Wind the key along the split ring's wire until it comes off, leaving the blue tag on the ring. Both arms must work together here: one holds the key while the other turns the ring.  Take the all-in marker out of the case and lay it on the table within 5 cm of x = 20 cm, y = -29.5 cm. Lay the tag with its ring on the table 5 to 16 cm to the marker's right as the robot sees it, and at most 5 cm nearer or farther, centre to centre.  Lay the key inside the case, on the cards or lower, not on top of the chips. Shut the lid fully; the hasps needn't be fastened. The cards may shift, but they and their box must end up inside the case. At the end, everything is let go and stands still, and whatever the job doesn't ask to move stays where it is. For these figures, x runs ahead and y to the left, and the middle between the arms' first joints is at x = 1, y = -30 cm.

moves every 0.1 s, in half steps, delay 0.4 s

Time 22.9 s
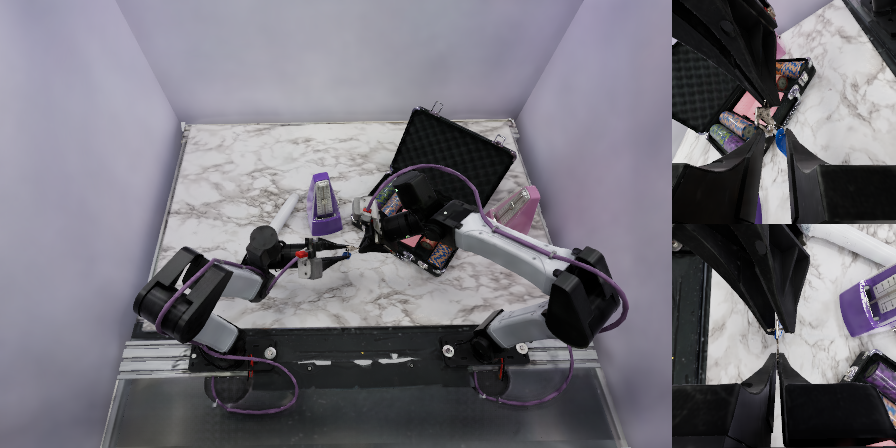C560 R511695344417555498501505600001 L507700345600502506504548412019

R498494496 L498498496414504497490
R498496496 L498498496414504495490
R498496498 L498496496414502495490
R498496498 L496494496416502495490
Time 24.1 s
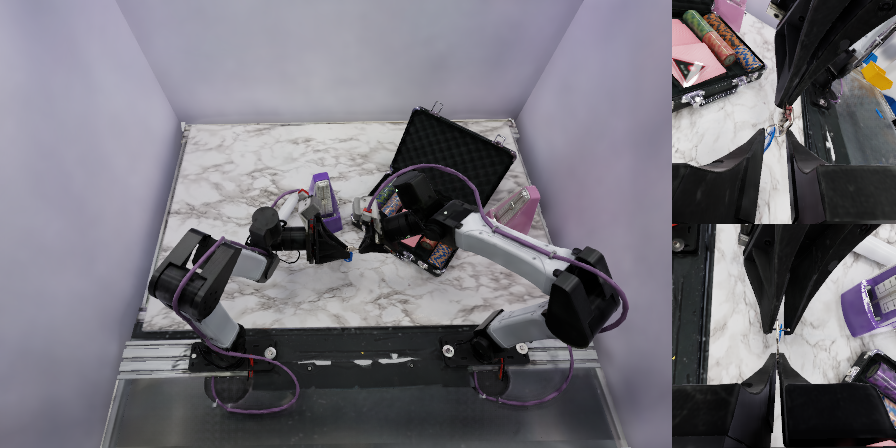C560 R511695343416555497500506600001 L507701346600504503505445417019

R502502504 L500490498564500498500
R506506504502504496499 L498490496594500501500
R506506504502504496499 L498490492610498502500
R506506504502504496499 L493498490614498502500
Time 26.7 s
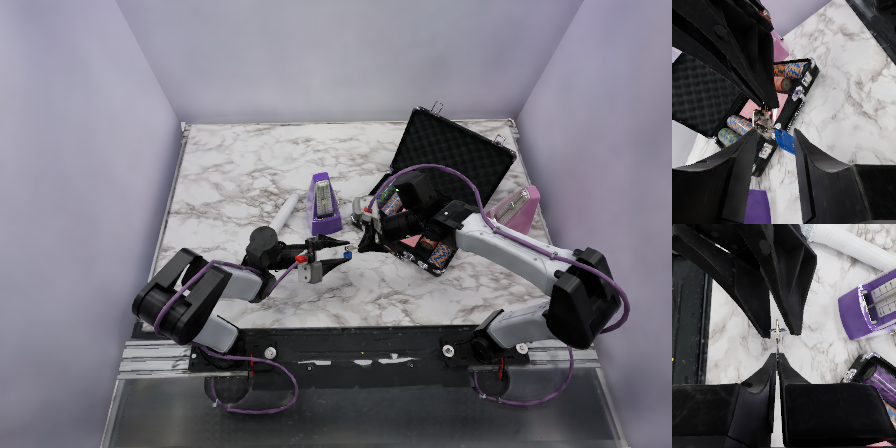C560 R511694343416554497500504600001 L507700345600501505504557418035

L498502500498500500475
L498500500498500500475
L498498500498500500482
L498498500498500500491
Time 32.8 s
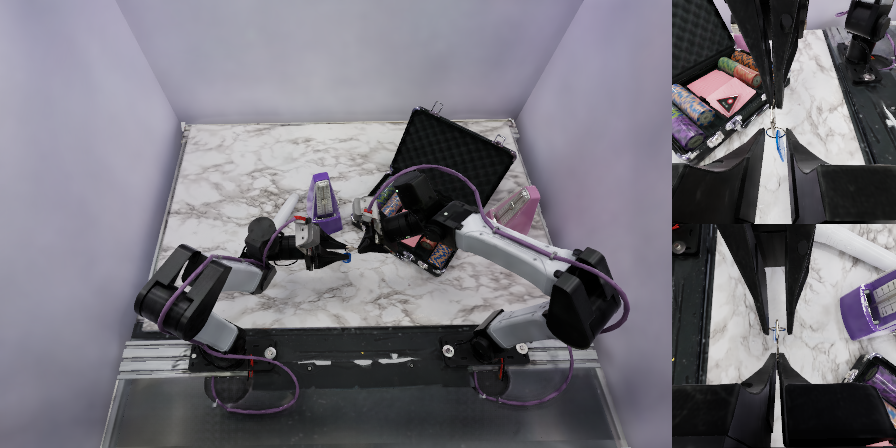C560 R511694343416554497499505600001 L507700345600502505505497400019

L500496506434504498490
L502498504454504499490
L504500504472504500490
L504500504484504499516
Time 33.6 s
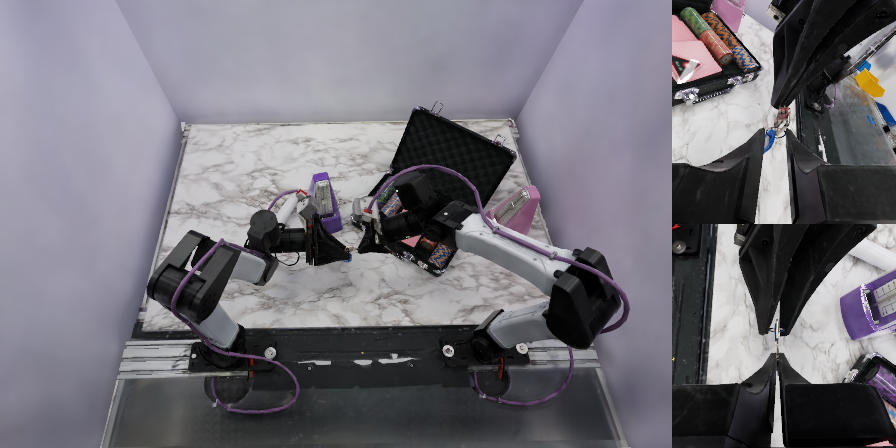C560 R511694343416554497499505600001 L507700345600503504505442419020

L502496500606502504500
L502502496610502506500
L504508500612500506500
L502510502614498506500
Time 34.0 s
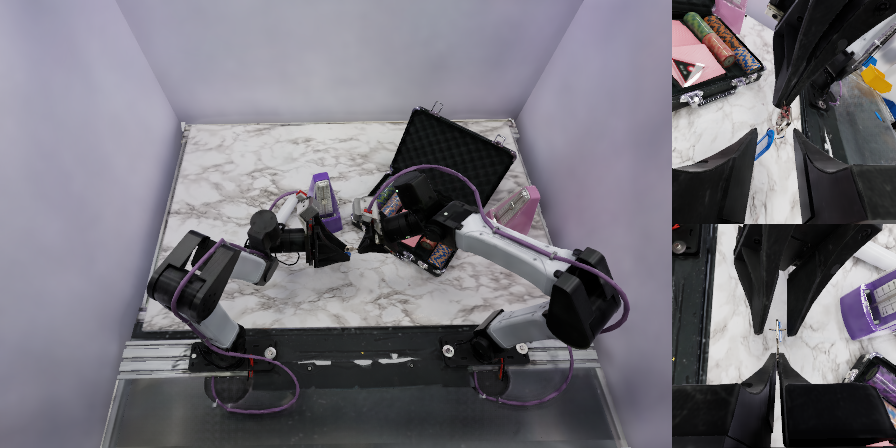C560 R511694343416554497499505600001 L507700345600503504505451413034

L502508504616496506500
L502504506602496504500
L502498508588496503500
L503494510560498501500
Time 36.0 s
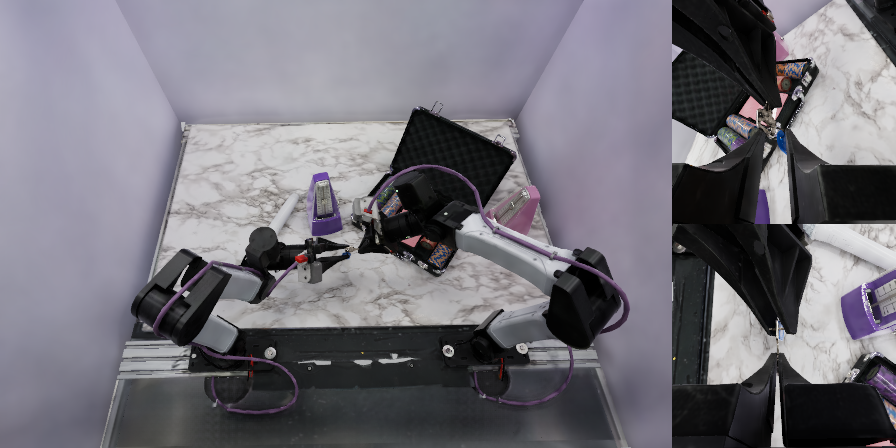C560 R511695343416554497499505600001 L507699344600501506504556418020

L486498509454502499490
L491498511434500500490
R504506502 L495500510422500498490
R506508500 L495502512416500499490
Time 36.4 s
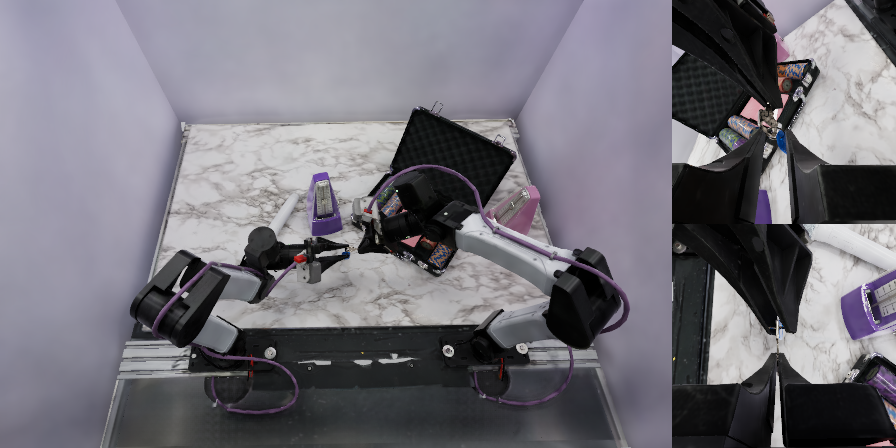C560 R510694343416554497499505600001 L506699344600501505504557418019

R506508500 L497502510412500499490
R506508500 L497504512410502499490
R506508500 L497504512410502499490
R504506500 L499504510410502499490
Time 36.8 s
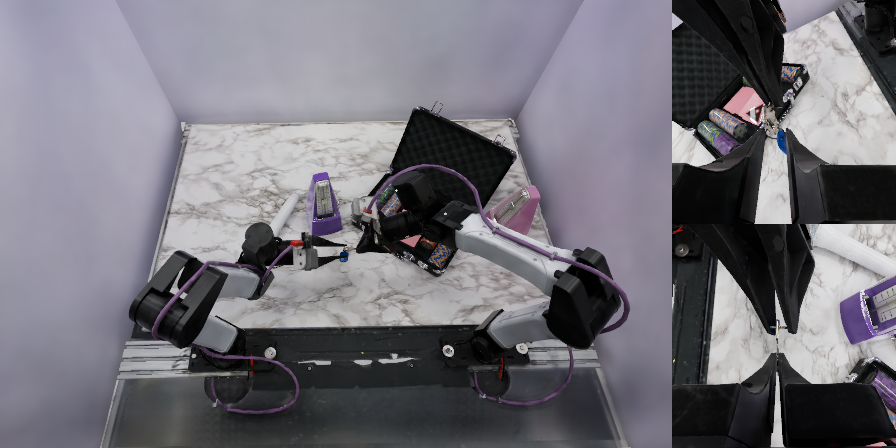C560 R510693343415552496498504600001 L506698345600501505504535407019

R502504500 L500502508412502499490
L498498508414502499490
L499498510412502499490
L499500510412502497490
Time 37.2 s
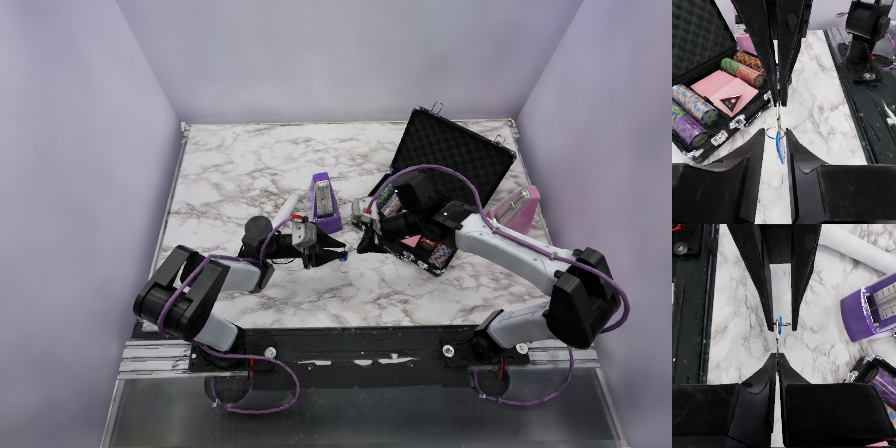C560 R510694343416554497499504600001 L505699346600502505505498400019

L499500510412502497490
L499498510426502496490
L497496510438502497490
L497494510460502498490
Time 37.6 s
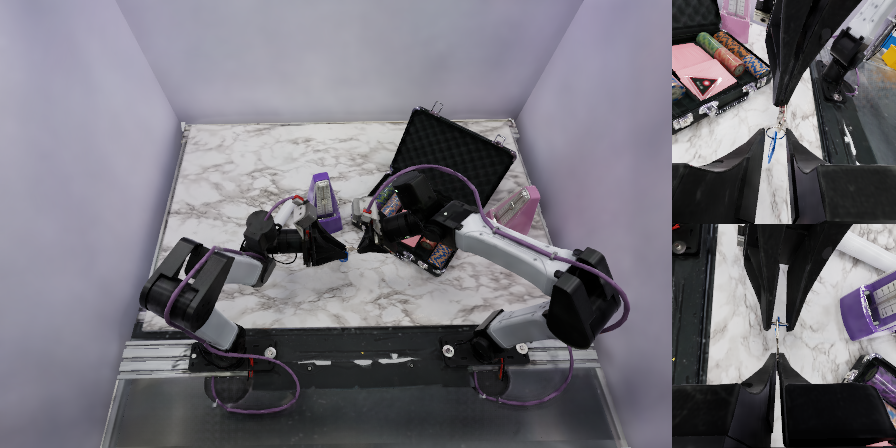C560 R510694343416554497499504600001 L505700345600503504505460408019

L497494512476502499490
L497494512488502499490
L497496514492502498490
L497496514
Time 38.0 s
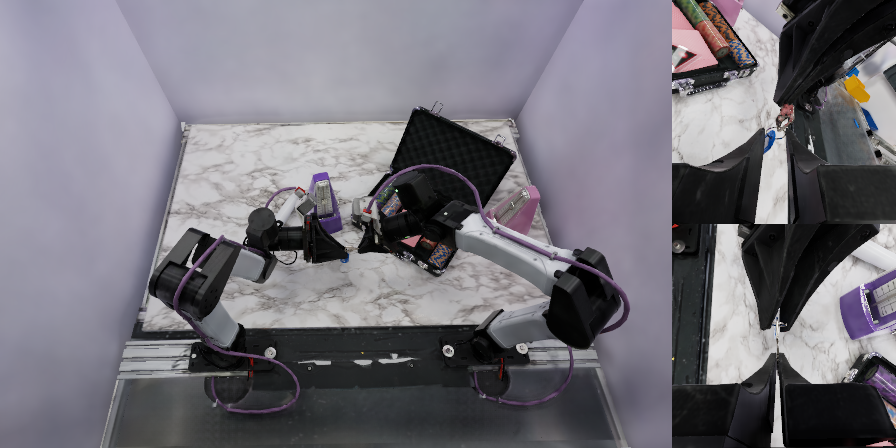C560 R510694343416554497500504600001 L506701345600503503505432427019

L497496514
L497496512
L497496510
R502502496 L498498508
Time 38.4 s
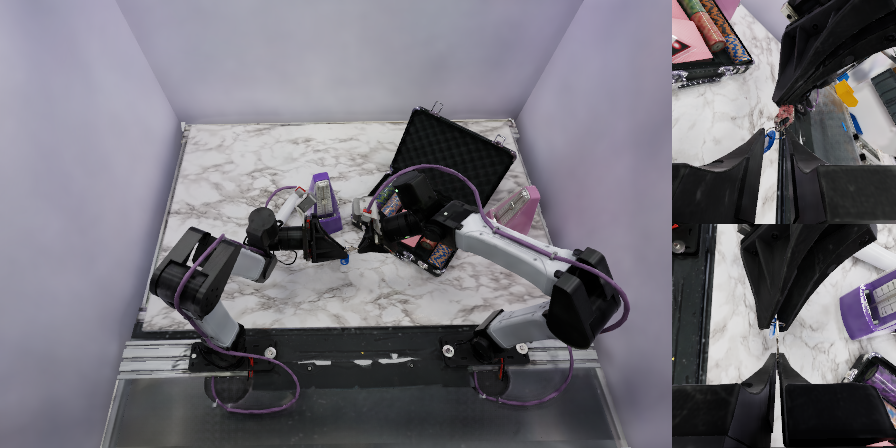C560 R510694343416554497499504600001 L506700345600504503504426433019

R502504494 L500498508
R502504494 L500498506
R504504494 L500498506
R502504494 L500498504
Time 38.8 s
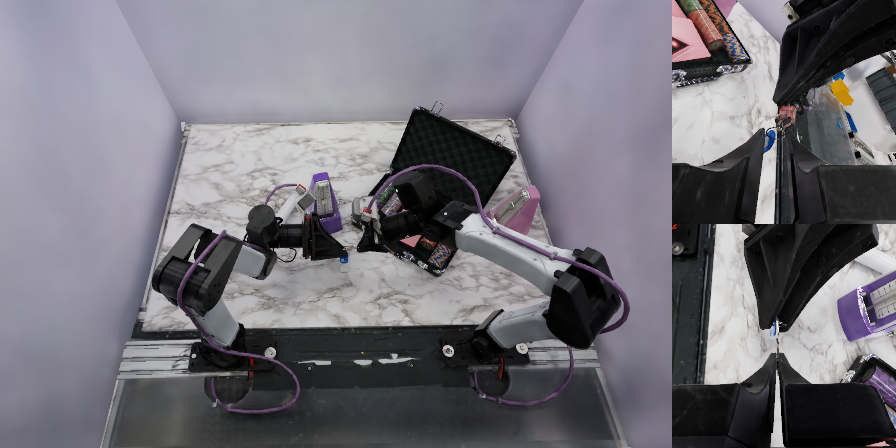C560 R510694343415553498499503600001 L505700346600503501503425434019

R502504494 L500498504
R502504494
R502504494
R502504496
R502504496
R502502496
R502502496
R502502496
R502502496
R502502496
R502502496
R502502496
R502502496 L504502500
L506504498
L508504496
L510504495
L508504496500498500517
L508506494500498500517
L506504492538500502514
R492490508504500504499 L505504486574502504500
R489486513506500506499 L505504482606504504500
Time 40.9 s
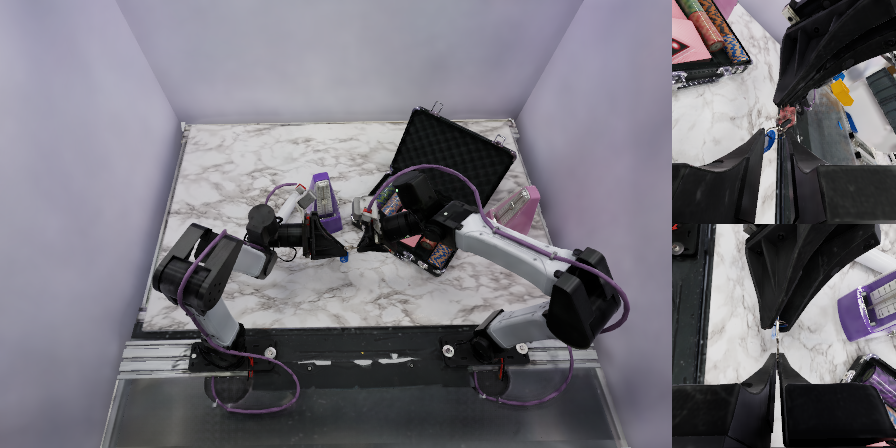C560 R510694343415553498500504600001 L505700346600503501503425434020

R487484515508500508499 L503506476621504507500
R487484517508502508499 L504520464623508511500
R489484517508502508499 L504528462625508513500
R489486517508502506499 L504530464625510513500
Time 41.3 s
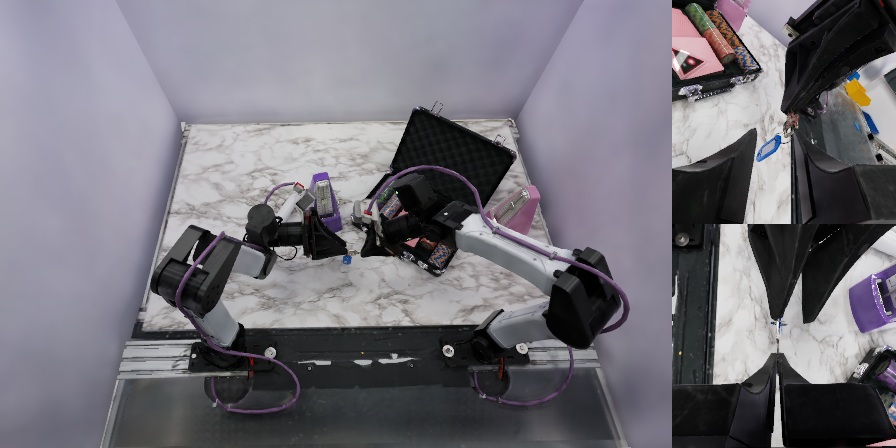C560 R512696341418556495500509600001 L505699349600502506506439421035

R491488515508502506499 L506532462627510513500
R493488512506502504499 L506532462607510514500
R493488512506502504499 L504536462589510513500
R494490508506502504499 L504528462557512511500
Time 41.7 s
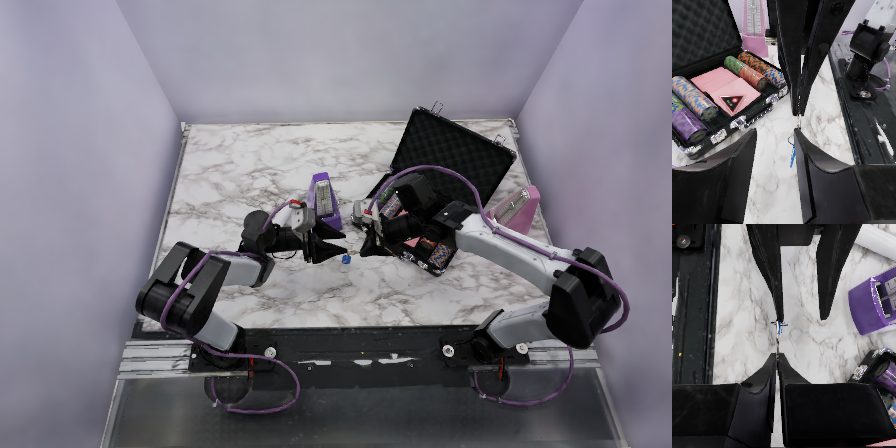C560 R512696342417555495499508600001 L505696349600500510510496401035

R496492506 L506524460533514508500
R500494504 L508522458514516505500
R504500500 L508522456504516506500
R506504496 L508520456500516504500
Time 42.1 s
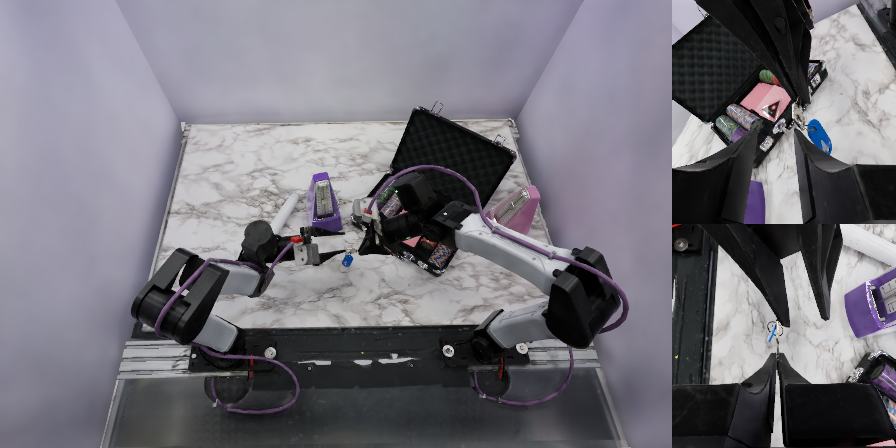C560 R511695342416554496499506600001 L505697350599499513512547412035

R508504496 L508522456498516504500
R506504496 L506518462496514504500
R506502498 L504512470496512502500
L505506476498512502500
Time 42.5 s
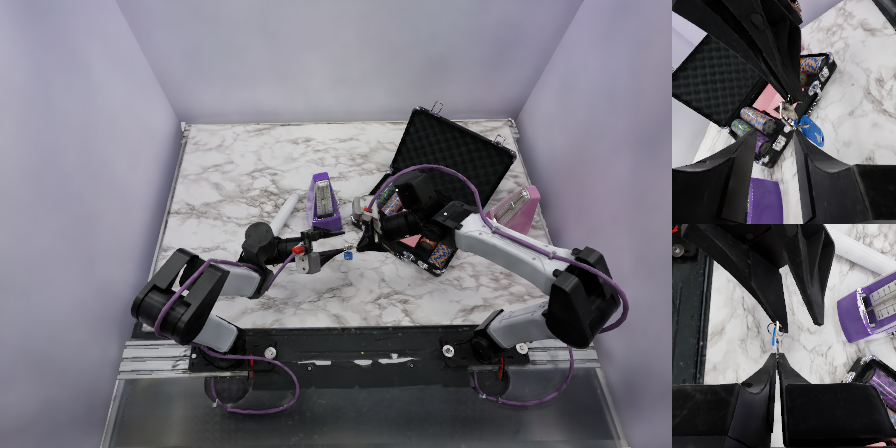C560 R510694344415552498499504600001 L505697350599499513511557418035

L503502486498508500500
hold
R502504498 L498500504
R502504498 L498500508
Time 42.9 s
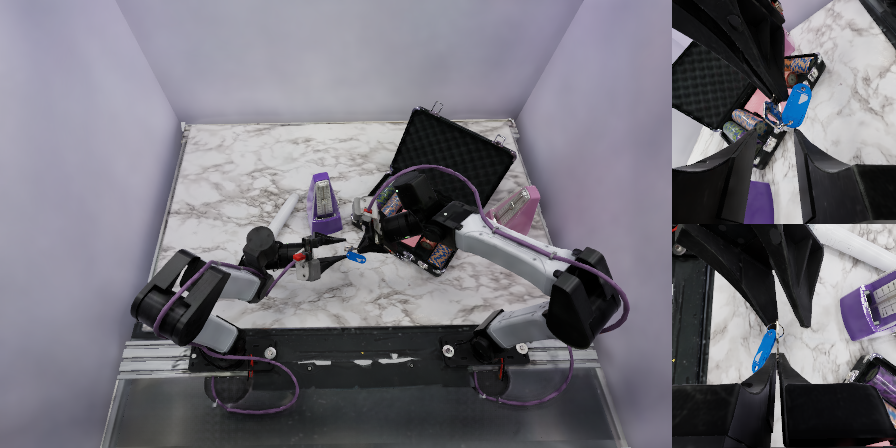C560 R510694343415553497500505600001 L506699346600501508506557418035

R502504498 L498500508
R502504498 L498500508
L498500508
R502504498 L498500508
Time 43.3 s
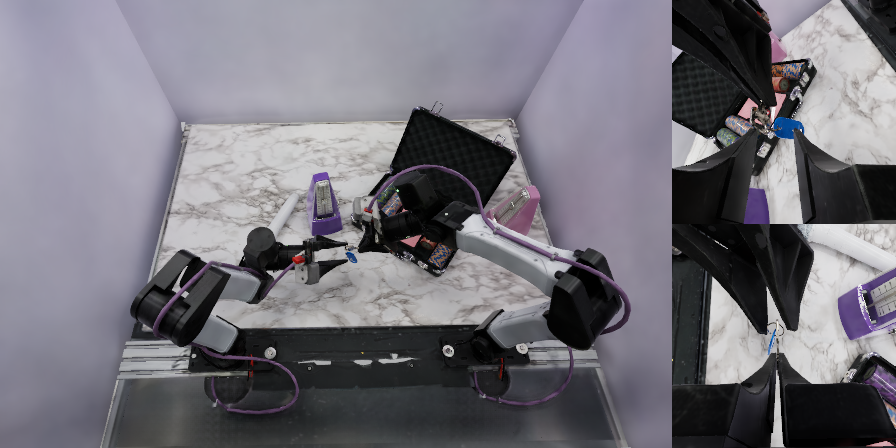C560 R511694343415553498500504600001 L506700344600501504503557418035

L498500508
R500504498 L498500506
R500502498 L500500504
R500502498
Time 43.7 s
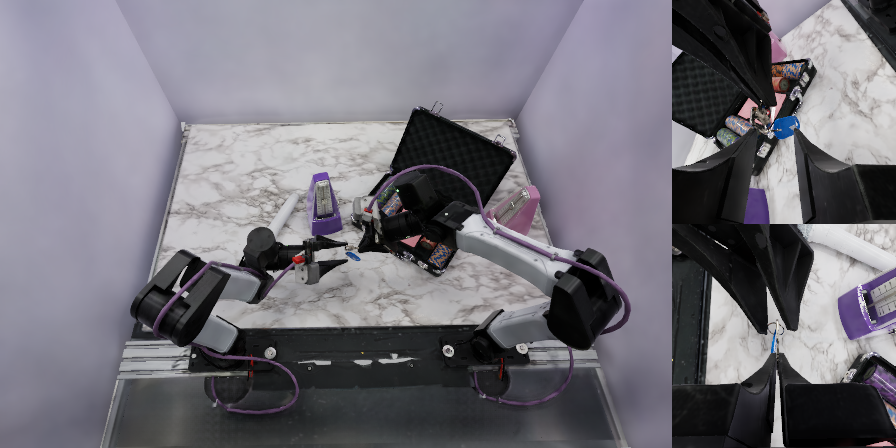C560 R511694343415553498500504600001 L506700344600501504503557418035

R502502498
hold
hold
hold
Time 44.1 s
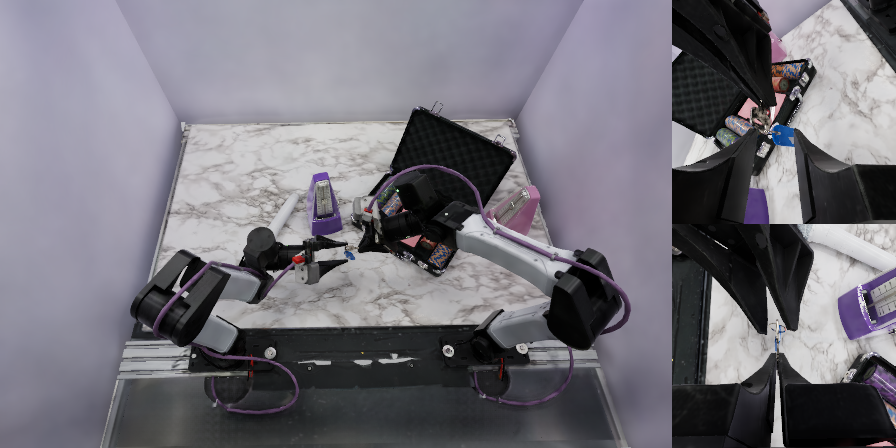C560 R511694343415553498500504600001 L506700344600501504503556417035

hold
hold
hold
hold
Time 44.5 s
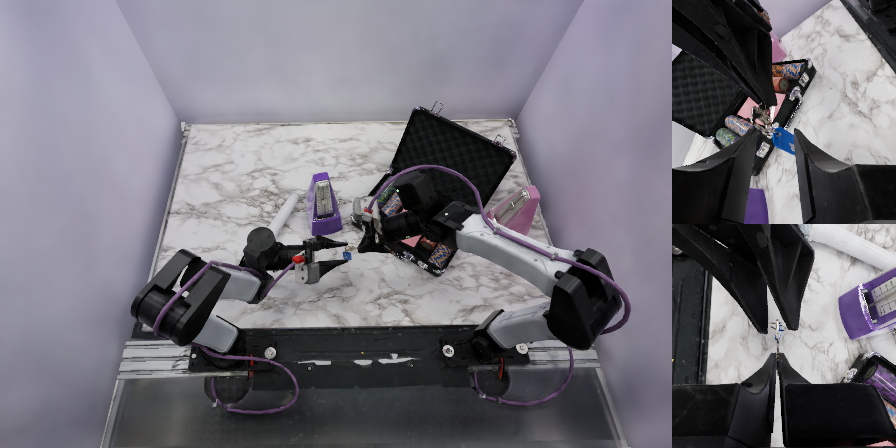C560 R511694343416554498500504600001 L506700344600501504503556417035

L500498504
L498496506
L500496506500500500475
L500494504502500500475
L500494504502500500482
L500494502500502500491
L498494504478502499491
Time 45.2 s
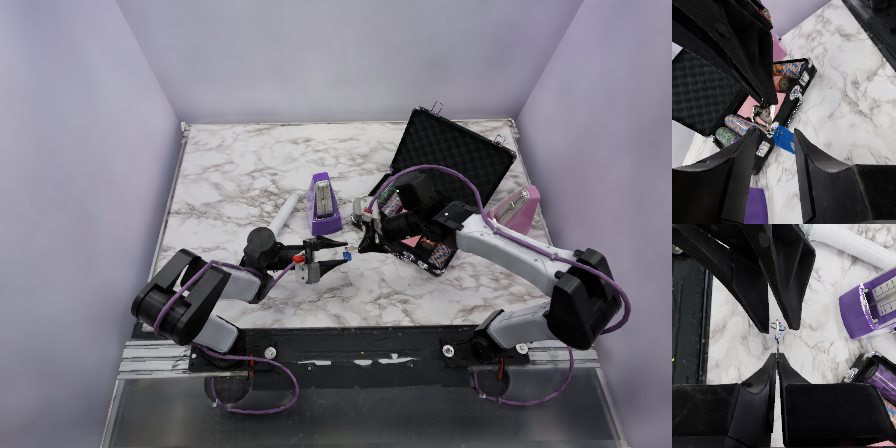C560 R511694343416554498500504600001 L506700344600501505503556417032

L496492506456502498492
L496490508438500497490
L494490508428500498490
L496494506424500498490
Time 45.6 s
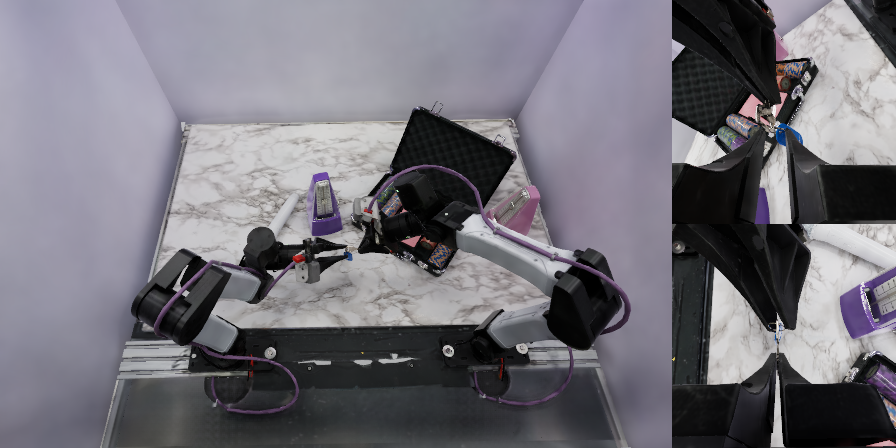C560 R511694343416554498500505600001 L506700344600501505504555417019

L496498502420500498490
R502504496 L496500504418498499490
R502504496 L496500506418498499490
R502504496 L496502508416498499490
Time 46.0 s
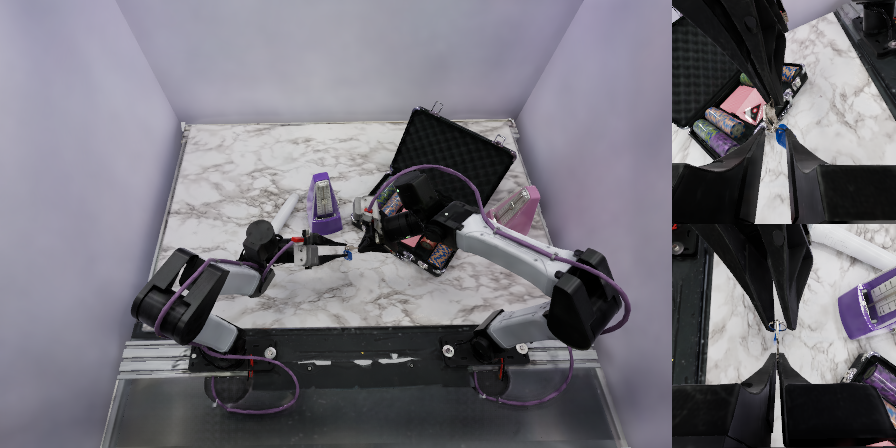C560 R511694343415553498500504600001 L506699345600501504503532405019

R502504496 L497502510416496499490
R502504496 L497502510416496499490
R500502494 L497502512418494499490
R500502494 L495502512418494499490
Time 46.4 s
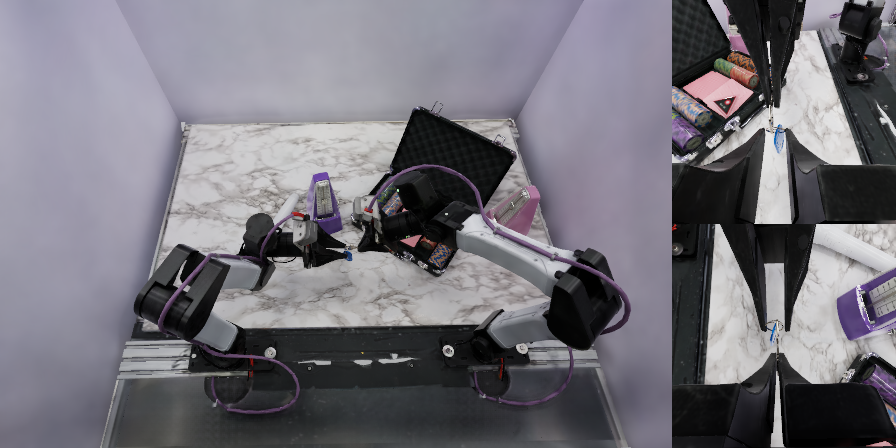C560 R511694344415553498500504600001 L506699345600502502502496400019

R500502496 L495502514416494499490
L495502514426494500490
L495502514438492499490
L497502512456492500490
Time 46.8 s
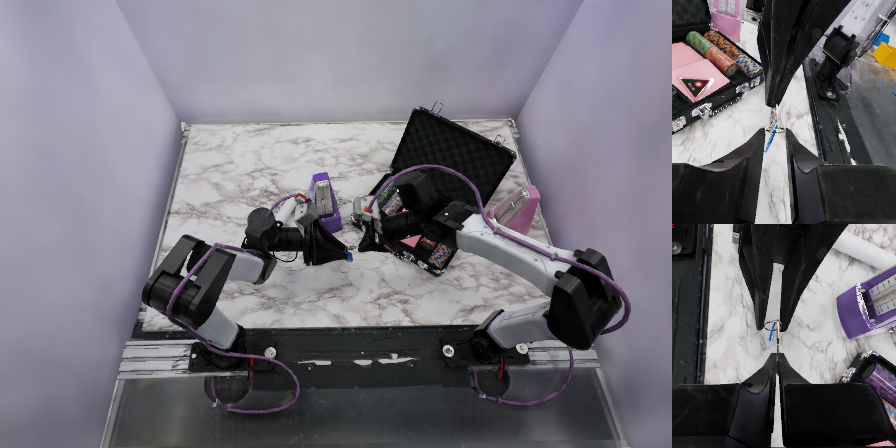C560 R511694344416554499501504600001 L506699345600503499501459409019

L499504512472492500490
L499504512486492501517
L499504514494492500517
L499500510534494500514
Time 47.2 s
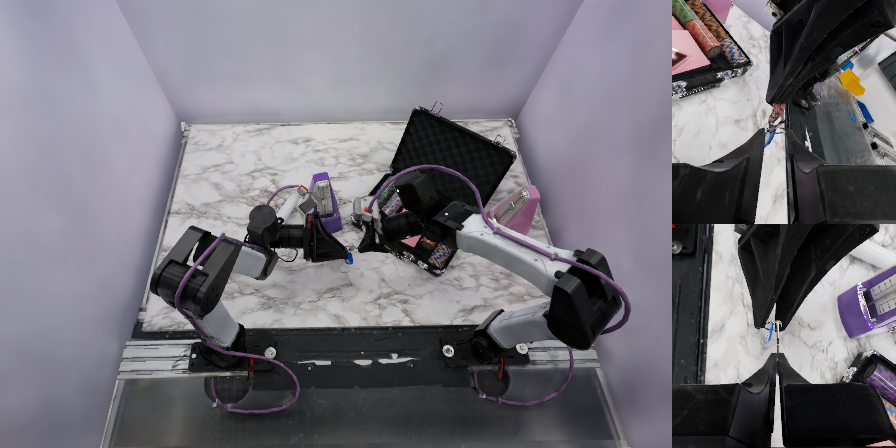C560 R511694343416554498501504600001 L506700344600503498501432427019

R498500506 L500500504572496502500
R498500506 L500500500606496502500
R498500506 L498496494626498503500
R498500506 L497502488632498505500
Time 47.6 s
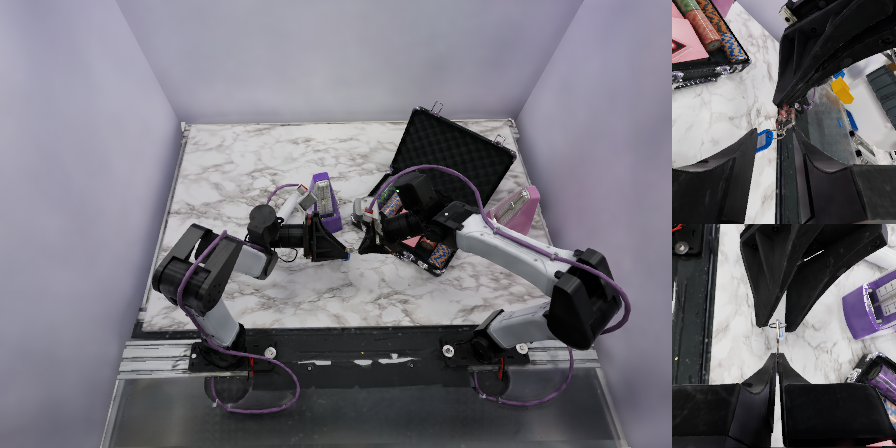C560 R511694342416553496499506600001 L506700345600503500502426433034

R498498508 L499510488635500507500
R498498508 L501516490635498507500
R498498508 L500516492637498506500
R498498508 L500512492620498505500
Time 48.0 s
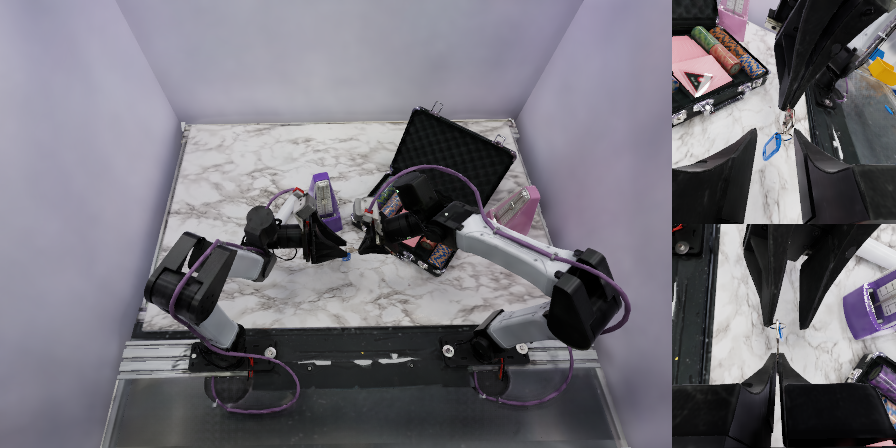C560 R511694342416553496499506600001 L505698347600502504504462408035

R498498506 L498502494604498504500
R498498506 L500496496574498502500
R498498504 L500494494548500499500
L500496492528500500500
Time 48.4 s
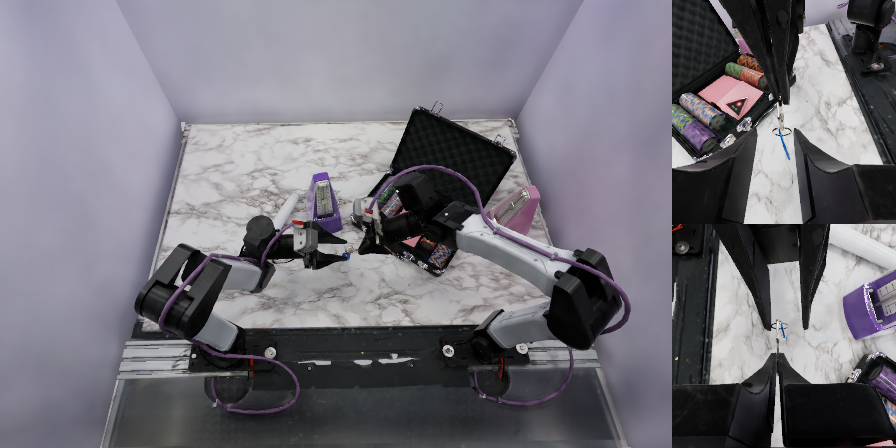C560 R511695342416554496499506600001 L506700346600502504504520402035

L497500490518500499500
L497502488512500499500
L499502486508500500500
L499502488
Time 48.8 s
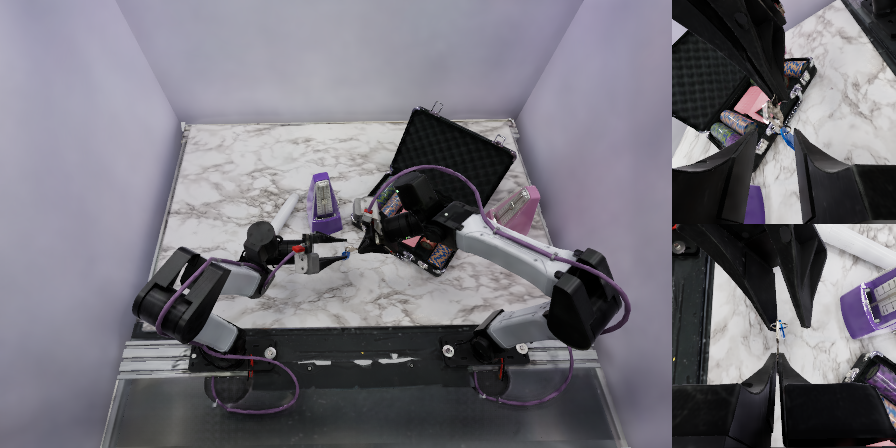C560 R511695343416554497500505600001 L506699347600502505504551414035

L502498494
L500496498
hold
hold
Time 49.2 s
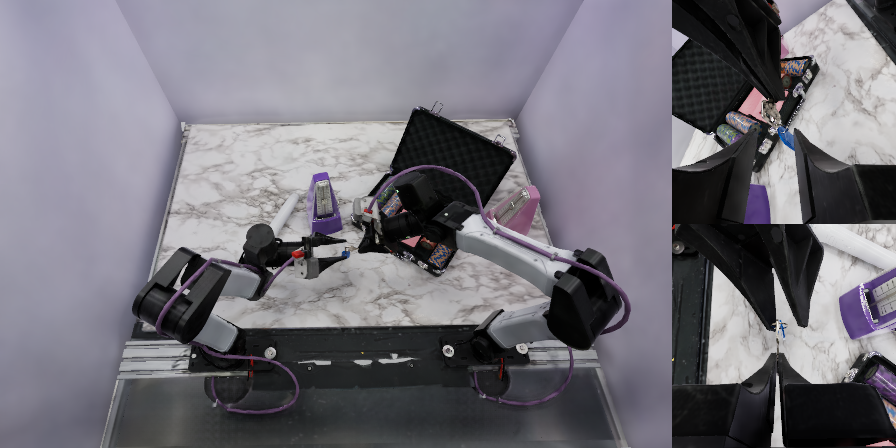C560 R511694343416554498500504600001 L505700346600502505504555416035

hold
L502502498498500500475
L504502498498500500475
L502500498498500500482
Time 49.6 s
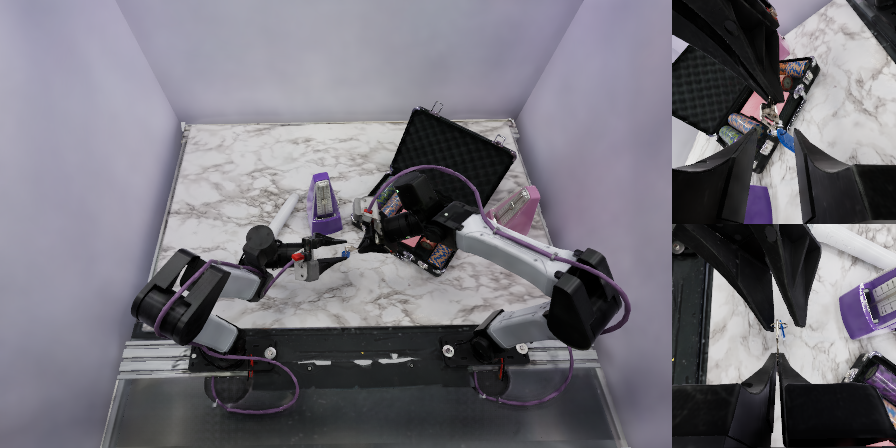C560 R511694343416554498500504600001 L506699345600501506504556418035

L502500498498502500491
L500498498478502499491
L500498500456502498491
L498496500436502498490
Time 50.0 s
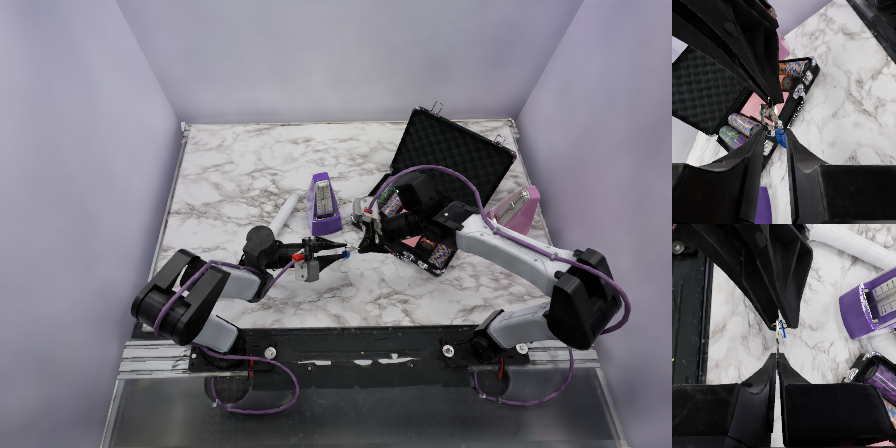C560 R511694343416554498500504600001 L506699345600501506504556418019

L498492506424502498490
L498492508418502499490
L498492508414502499490
L498494506414504499490
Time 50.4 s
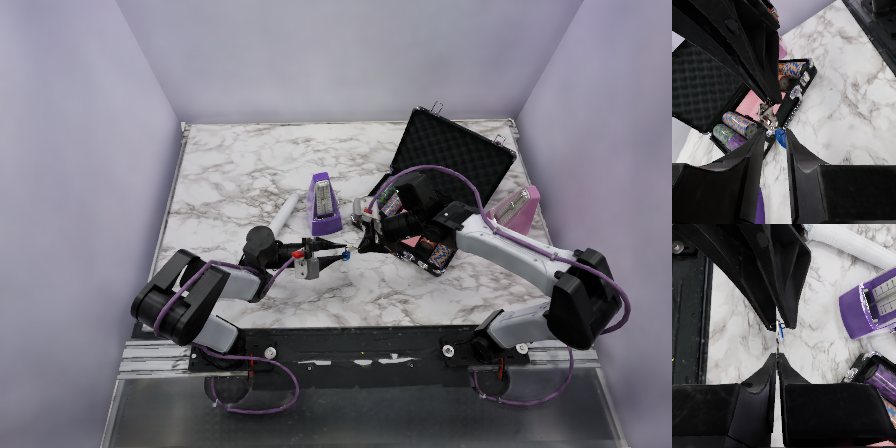C560 R511695343416554498500504600001 L506700345600501506505549413019

L500498506412504499490
L500500508412504499490
L500504508410504499490
L498504508410504499490
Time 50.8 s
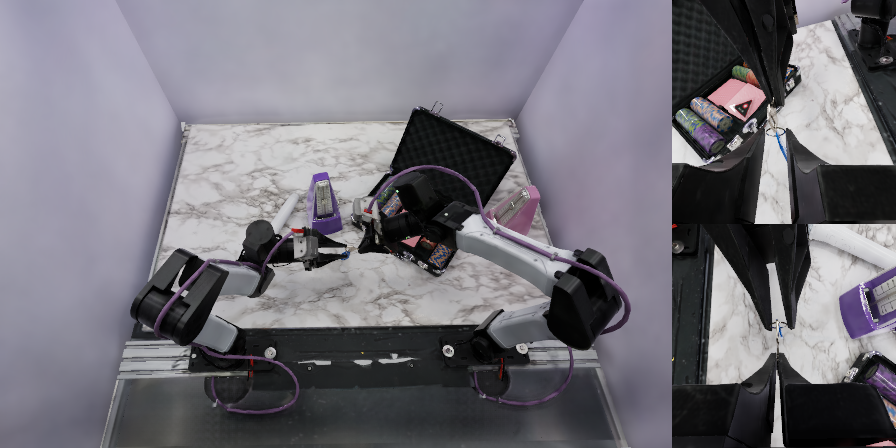C560 R511695343416554498500504600001 L506699345600502506506517402019

L498500508412504497490
L498496508414502497490
L501494510416502497490
L501494510428502496490
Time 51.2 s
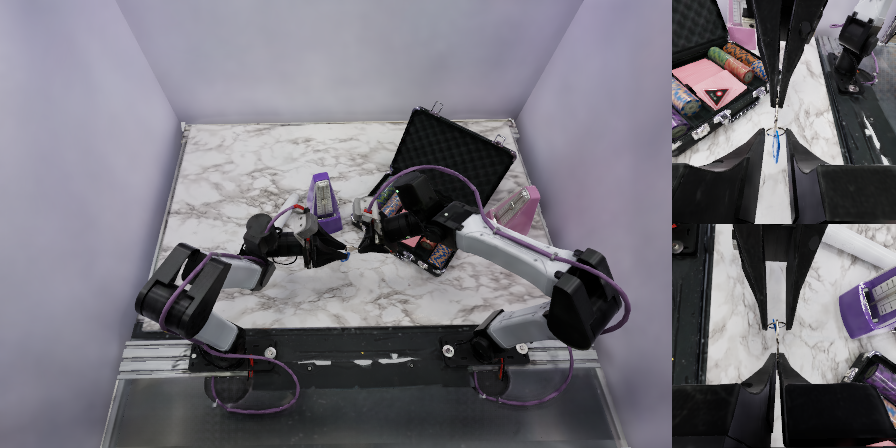C560 R511695343416554498500504600001 L506699345600503505506479402019

L501494510438504497490
L500496508460502496490
L502496508476502497490
L502496508488502499517
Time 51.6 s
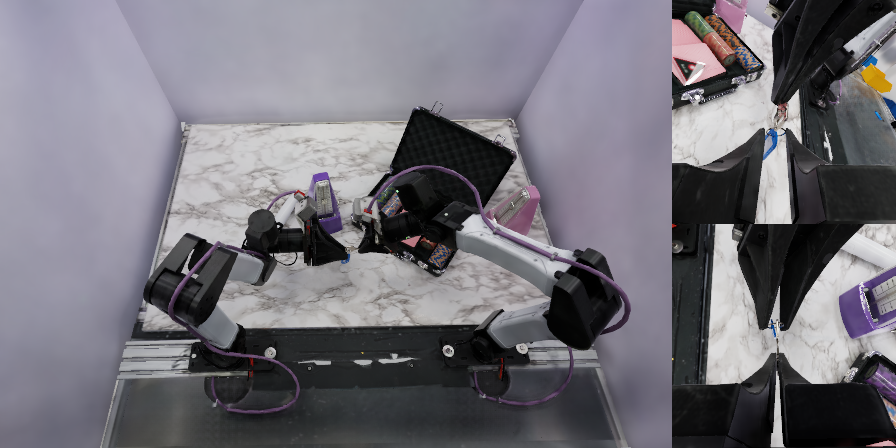C560 R511695343416554498501504600001 L506700345600504504506443418019

L503498510494502498517
L501496510532502500514
L501496510570502502500
L500496508602502502500
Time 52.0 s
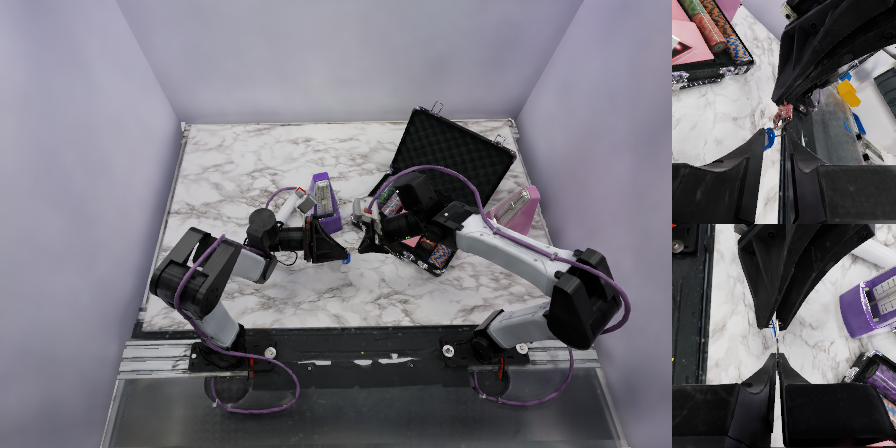C560 R511695343416554498500505600001 L506701345600504504505427431020

L500494502622502503500
L500502498628500505500
L498510500631498507500
L498512506631496507500
